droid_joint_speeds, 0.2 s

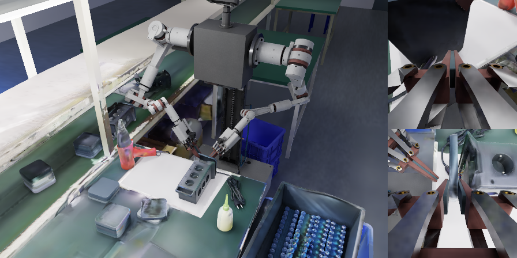R joints 127 -79 -131 -97 58 90 -38, 324 19 111, -2 57 -82, 100 3 0, 12. L joints -40 -91 144 -121 61 34 -28, 272 62 56, 72 -39 -57, -47 -88 1, 0. Camera 1499 621 1166, -73 -39 -56, -47 88 0

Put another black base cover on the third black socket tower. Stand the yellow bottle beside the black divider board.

[0.01, -0.01, 0.00, 0.00, -0.01, 0.01, 0.01, 1.00, -0.13, 0.02, 0.01, -0.01, -0.14, 0.10, 0.05, 1.00]
